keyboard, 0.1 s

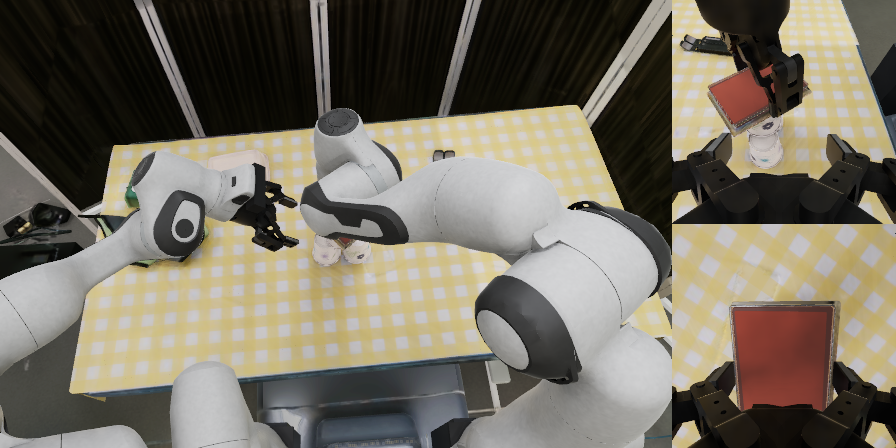R -11 948 518, 0 100 -1, -77 0 -64, 85. L -111 898 481, 70 71 5, 7 0 -100, 85. Camera 1121, -2 88 47, 100 2 0

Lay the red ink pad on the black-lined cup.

-
